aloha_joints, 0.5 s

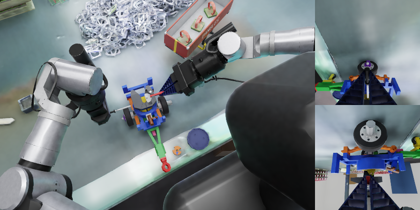R joints -58 -59 74 -91 -134 30 12, 385 -25 132, 11 77 -63, -99 16 3, 7. L joints -60 49 -44 -87 72 94 -37, 409 179 135, -3 -3 -100, 99 -15 -2, 10. Camera 92 151 918, 31 -17 -94, -48 -88 0
[-1.048, 0.849, -0.769, -1.515, 1.257, 1.636, -0.639, 0.10, -1.017, -1.035, 1.284, -1.595, -2.336, 0.518, 0.213, 0.07]

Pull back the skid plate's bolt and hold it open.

[-1.069, 0.853, -0.836, -1.503, 1.277, 1.584, -0.654, 0.00, -1.017, -1.036, 1.284, -1.595, -2.336, 0.518, 0.212, 0.00]
